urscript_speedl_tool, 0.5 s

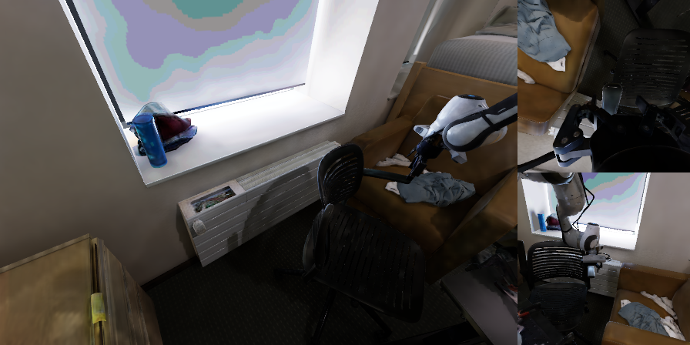R 669 584 677, -6 100 4, -56 0 -83, 88. Camera 570, 1 66 76, 100 -2 0

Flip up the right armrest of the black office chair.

speedl(in_tool([0.000, -0.001, 0.006, 0.00, 0.00, 0.00]), a=5)
rq_move(0)
